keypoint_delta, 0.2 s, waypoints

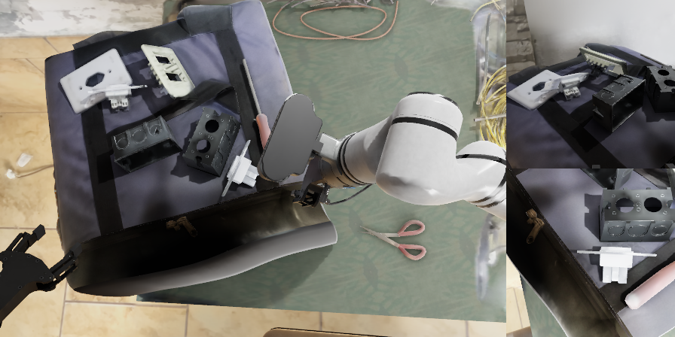R -48 757 190, -36 92 13, 35 0 94, 47. L -414 729 98, 34 58 74, 91 0 -42, 62. Camera 1202, -16 95 26, 99 16 0

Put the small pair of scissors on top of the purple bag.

R532515494501499504497499496
